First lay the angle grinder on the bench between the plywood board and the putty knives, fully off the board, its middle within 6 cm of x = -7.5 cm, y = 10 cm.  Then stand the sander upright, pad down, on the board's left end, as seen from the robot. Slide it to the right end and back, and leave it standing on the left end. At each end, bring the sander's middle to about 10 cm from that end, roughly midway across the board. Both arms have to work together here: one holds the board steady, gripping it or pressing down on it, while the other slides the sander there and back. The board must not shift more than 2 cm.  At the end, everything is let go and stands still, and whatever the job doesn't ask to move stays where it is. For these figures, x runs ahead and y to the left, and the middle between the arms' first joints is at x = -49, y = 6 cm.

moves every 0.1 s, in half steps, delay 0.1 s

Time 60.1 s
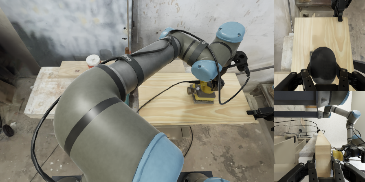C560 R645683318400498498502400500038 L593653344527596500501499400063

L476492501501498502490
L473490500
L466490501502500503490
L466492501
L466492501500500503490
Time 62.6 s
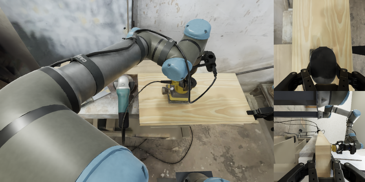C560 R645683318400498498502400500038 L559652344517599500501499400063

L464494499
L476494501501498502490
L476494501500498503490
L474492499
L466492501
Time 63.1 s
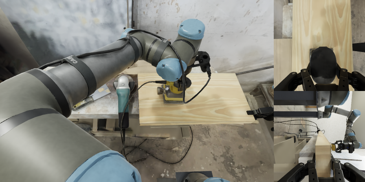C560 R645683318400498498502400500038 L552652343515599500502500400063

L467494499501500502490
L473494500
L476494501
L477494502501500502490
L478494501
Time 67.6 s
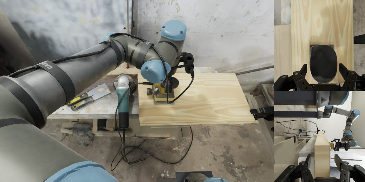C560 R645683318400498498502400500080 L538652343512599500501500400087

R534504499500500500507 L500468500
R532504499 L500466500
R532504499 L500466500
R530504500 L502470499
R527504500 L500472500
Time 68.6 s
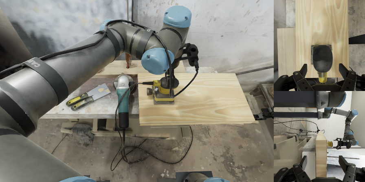C560 R657683318400498498502400500087 L538642343512599500501500400087

R499470498 L500462500
R500468500 L500464500
R499470498 L500464500
R500480500 L500476500
R500490500 L500486500
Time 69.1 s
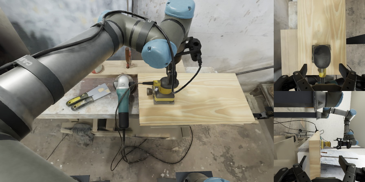C560 R657677318400498498502400500087 L538635343512599500501500400087

hold
hold
hold
hold
hold
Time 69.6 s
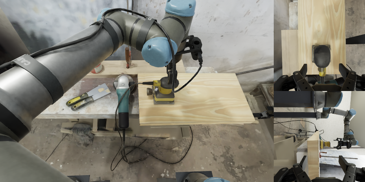C560 R657677318400498498502400500087 L538634343512599500501500400087

hold
hold
hold
hold
hold
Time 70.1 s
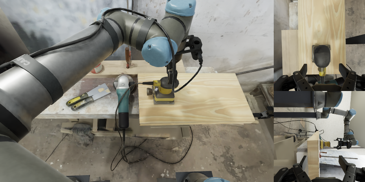C560 R657676318400498498502400500087 L538634343512599500501500400087

hold
hold
hold
hold
hold
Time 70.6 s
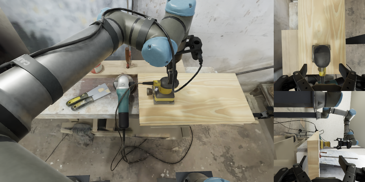C560 R657676318400498498502400500087 L538634343512599500501500400087

done
